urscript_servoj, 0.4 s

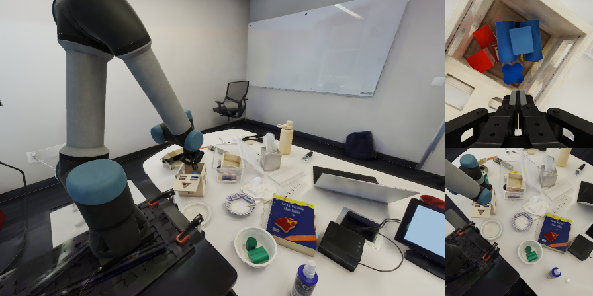R joints -173 -71 137 -161 -92 -66, 403 173 176, 10 -2 -100, 95 -30 10, 1. Camera -24 -466 663, 63 63 -45, 70 -71 -2
servoj([-3.0274, -1.2433, 2.3905, -2.8072, -1.6064, -1.1517])
rq_move(251)

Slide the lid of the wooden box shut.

servoj([-3.3324, -1.5066, 2.7277, -2.7925, -1.5722, -0.8942])
rq_move(254)
